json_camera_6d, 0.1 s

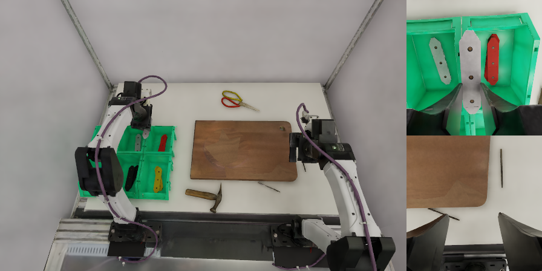R 356 74 878, 5 -4 100, 100 2 -5, 70. L -239 -36 1009, 7 10 99, 100 3 -7, 24. Camera 975, -3 -52 -85
{"right": {"position": [0.356, 0.074, 0.878], "rotation": [0.015, -0.999, -0.040, 0.999, 0.017, -0.051], "gripper": 0.070}, "left": {"position": [-0.239, -0.036, 1.009], "rotation": [0.040, -0.994, 0.098, 0.997, 0.033, -0.073], "gripper": 0.024}}

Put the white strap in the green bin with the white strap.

{"right": {"position": [0.356, 0.074, 0.878], "rotation": [0.015, -0.999, -0.039, 0.999, 0.017, -0.052], "gripper": 0.070}, "left": {"position": [-0.272, -0.035, 0.990], "rotation": [0.045, -0.994, 0.100, 0.997, 0.039, -0.069], "gripper": 0.000}}
